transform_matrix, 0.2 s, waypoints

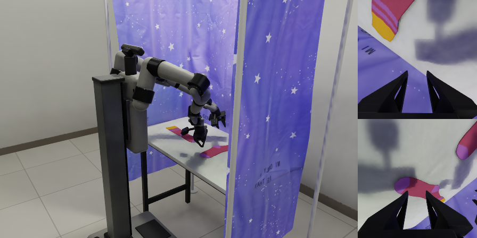R 341 -157 68, 30 9 -95, 72 63 29, 41. L 584 -54 85, 40 -12 -91, -54 77 -34, 42. Camera -733 -1428 823, 55 76 -34, 81 -58 0
right matrix: -0.620 0.723 0.303 0.341 0.774 0.628 0.085 -0.157 -0.129 0.287 -0.949 0.068; gripper: 0.041
left matrix: -0.741 -0.542 0.397 0.584 -0.628 0.769 -0.122 -0.054 -0.239 -0.339 -0.910 0.085; gripper: 0.042

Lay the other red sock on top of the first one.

right matrix: -0.543 0.781 0.309 0.330 0.829 0.558 0.047 -0.168 -0.136 0.282 -0.950 0.058; gripper: 0.042
left matrix: -0.777 -0.449 0.440 0.587 -0.559 0.814 -0.157 -0.092 -0.288 -0.368 -0.884 0.074
